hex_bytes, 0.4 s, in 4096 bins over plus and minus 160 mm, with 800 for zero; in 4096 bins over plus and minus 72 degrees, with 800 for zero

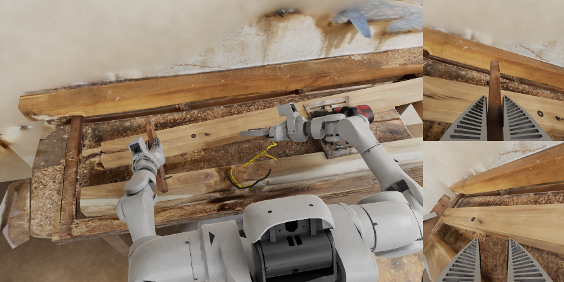R 142 1058 669, -77 56 29, 62 57 54, 50. L -223 1036 612, -7 56 82, 93 -26 25, 28. Camera 1203, 0 86 51, 100 0 0

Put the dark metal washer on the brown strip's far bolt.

93168FB387AD63E58B91B94785E79E5FA7EB733FFF
